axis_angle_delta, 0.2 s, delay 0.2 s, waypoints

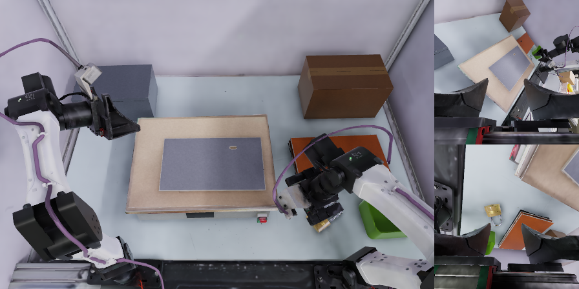R 185 -197 124, 4 24 -97, 88 45 15, 75. L 298 283 301, 51 -78 -36, -62 -62 48, 86. Camera -169 34 937, 54 3 -84, 4 -100 -2

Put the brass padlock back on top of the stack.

right position: -1.5 -2.9 -2.3; rotation: -0.29 0.70 0.66 8.4; gripper: 7.6
left position: 0.0 0.0 0.1; rotation: 0.56 -0.09 -0.83 0.6
